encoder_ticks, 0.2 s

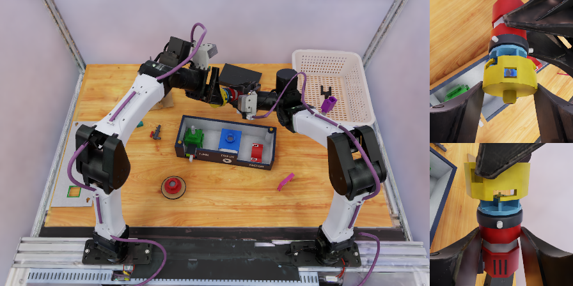R joints 18 107 69 18 -55 -69, 447 -31 201, 25 95 -19, 63 -1 78, 44. L joints -24 112 106 -41 30 -6, 417 26 229, 34 -69 -63, -59 -68 43, 58. Camera -171 17 974, 50 1 -87, 1 -100 0
2257,3262,2835,2254,1417,1259,44,1776,3317,3257,1581,2388,1981,58

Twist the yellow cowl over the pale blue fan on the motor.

2257,3262,2835,2254,1417,1259,0,1769,3339,3273,1601,2382,1970,18
